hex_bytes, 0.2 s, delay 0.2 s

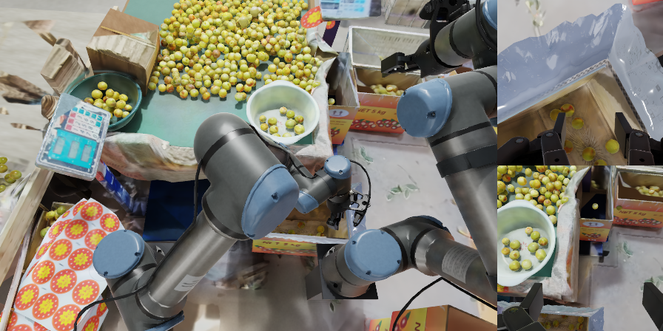R 381 498 547, -1 86 52, 100 0 1, 88. L 347 1014 357, 25 95 -20, -52 -4 -85, 47. Camera 1333, 2 87 50, 100 -2 0

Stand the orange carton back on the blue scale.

80080080080080080000081C77A81E7AB779A4474B
